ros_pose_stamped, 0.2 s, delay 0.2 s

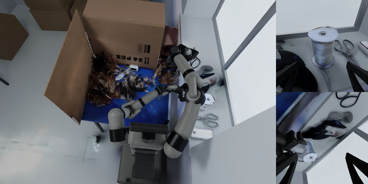R 512 -263 520, 12 -38 -92, 70 -63 35, 89. L 367 -333 326, -22 -95 -21, -97 23 -1, 89. Camera -194 48 1392, 46 2 -89, 7 -100 1
right_pose: {position: {x: 0.5119, y: -0.2630, z: 0.5203}, orientation: {x: 0.902, y: 0.382, z: -0.020, w: 0.201}}
right_gripper: {position: 0.0894}
left_pose: {position: {x: 0.3670, y: -0.3330, z: 0.3255}, orientation: {x: 0.479, y: -0.611, z: 0.394, w: 0.492}}
left_gripper: {position: 0.0894}

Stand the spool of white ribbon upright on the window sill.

finished: true
